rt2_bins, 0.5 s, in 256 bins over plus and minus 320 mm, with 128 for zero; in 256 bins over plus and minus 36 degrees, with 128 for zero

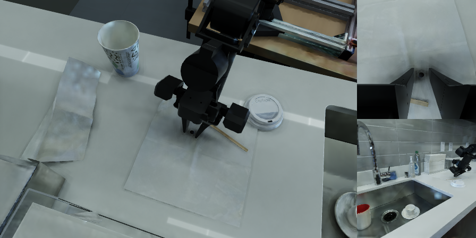R 490 -276 16, 43 -23 -87, -49 -87 0, 24. Camera 720 -320 516, -46 3 -89, 3 100 2

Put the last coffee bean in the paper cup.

0 128 128 129 127 128 129 221
